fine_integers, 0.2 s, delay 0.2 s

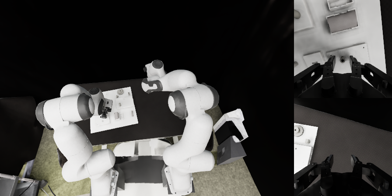R 641 -104 183, 32 11 -94, 33 -94 0, 44. L 444 276 41, -1 0 -100, -100 9 1, 36. Camera -175 -33 1194, 55 -3 -83, -6 -100 -1
64086,-10373,18310,-30000,-5080,-5264,4380,44399,27573,4149,21160,-23156,-54,3585

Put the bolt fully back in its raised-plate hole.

64105,-10367,18338,-30004,-5060,-5252,4423,44305,27596,4355,21189,-23151,-62,3583
